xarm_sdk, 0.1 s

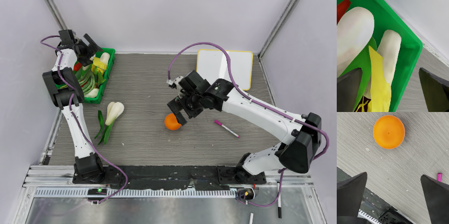R 215 -66 177, 36 32 -88, 67 -74 0, 88. L 635 417 96, 78 -13 -62, 36 -72 60, 88. Camera -155 20 836, 50 -1 -87, 0 -100 1
right.set_servo_cartesian([215.3, -66.2, 176.8, -180.0, -28.8, 42.1])
right.set_gripper_position(840)
left.set_servo_cartesian([635.4, 417.0, 96.4, 136.1, -30.9, 52.6])
left.set_gripper_position(838)

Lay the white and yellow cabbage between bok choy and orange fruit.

right.set_servo_cartesian([215.3, -66.3, 177.0, -180.0, -28.9, 42.1])
right.set_gripper_position(850)
left.set_servo_cartesian([640.1, 416.8, 83.5, 136.9, -31.6, 53.2])
left.set_gripper_position(848)
